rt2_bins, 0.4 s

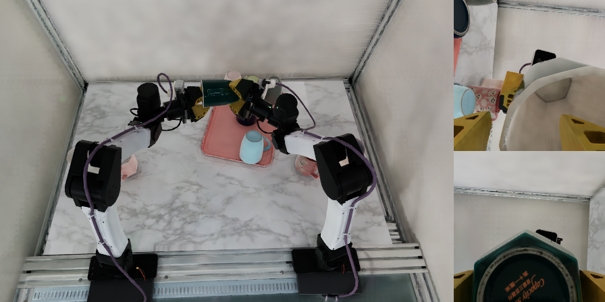R 463 -28 261, 53 84 12, 11 7 -99, 72. L 451 46 236, 35 -93 -8, 9 -5 99, 47. Camera -152 13 967, 50 -3 -87, -3 -100 1

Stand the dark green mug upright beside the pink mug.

0 128 128 128 128 127 128 169 122 128 118 130 135 124 255
